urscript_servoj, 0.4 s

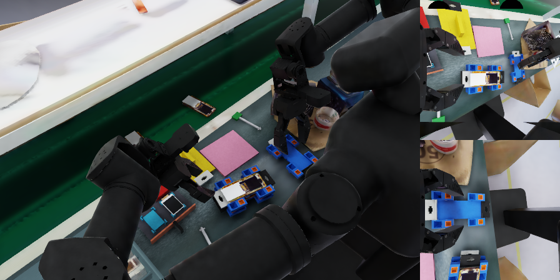R joints -101 -52 124 -119 -7 -20 71, 230 -134 66, -37 6 -93, 13 99 1, 73. L joints 76 100 61 -123 34 12 -60, 300 180 110, -16 -55 -82, -96 28 0, 70. Camera -56 497 862, 47 -44 -77, -69 -73 0
servoj([-1.7590, -0.9054, 2.1682, -2.0853, -0.1275, -0.3511, 1.2358]) # right
rq_move(83) # right
servoj([1.3262, 1.7425, 1.0589, -2.1457, 0.5873, 0.2071, -1.0493]) # left
rq_move(89) # left

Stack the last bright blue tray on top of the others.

servoj([-1.7483, -0.9018, 2.1726, -2.0677, -0.1203, -0.3709, 1.2341]) # right
rq_move(82) # right
servoj([1.3248, 1.7401, 1.0581, -2.1356, 0.5859, 0.2001, -1.0533]) # left
rq_move(88) # left
